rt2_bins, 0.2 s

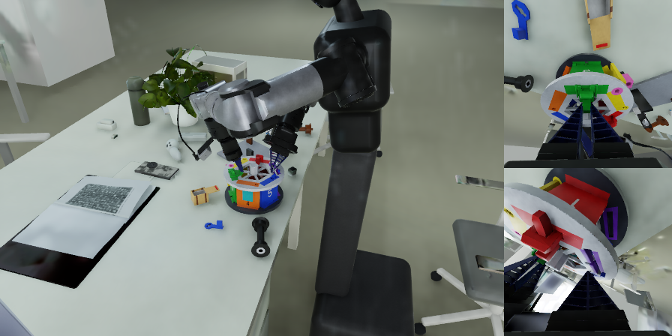R 202 106 119, 18 65 -74, -89 -22 -41, 0. L 306 140 127, -23 -14 -96, 52 -85 0, 16. Camera -52 1177 834, 25 -80 -54, -96 -29 0

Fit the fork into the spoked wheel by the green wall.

0 128 128 128 128 128 128 255 124 126 129 127 131 127 255
